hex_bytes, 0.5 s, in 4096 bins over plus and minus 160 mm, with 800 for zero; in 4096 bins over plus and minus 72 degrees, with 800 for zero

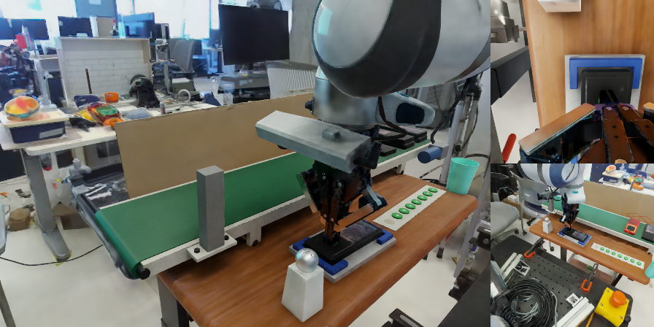R 128 260 386, 0 100 0, -60 0 80, 1. Camera 295, 1 37 93, 100 -2 0

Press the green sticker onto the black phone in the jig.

8098136F5800800800FFF
